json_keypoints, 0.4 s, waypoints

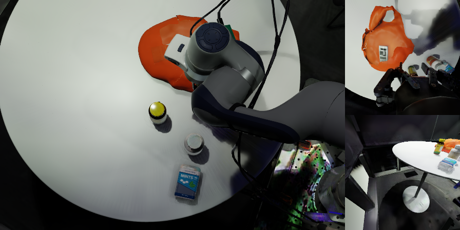R 520 -117 145, 6 6 -100, -62 79 1, 67. Camera 451 212 1494, 7 -17 -98, -94 -35 0
{"arm": {"points": [512.3, -123.8, 264.8, 547.1, -151.0, 144.9, 493.0, -82.2, 145.6]}}

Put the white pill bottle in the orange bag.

{"arm": {"points": [458.3, 24.3, 261.7, 491.5, -9.1, 141.9, 425.9, 56.8, 141.4]}}
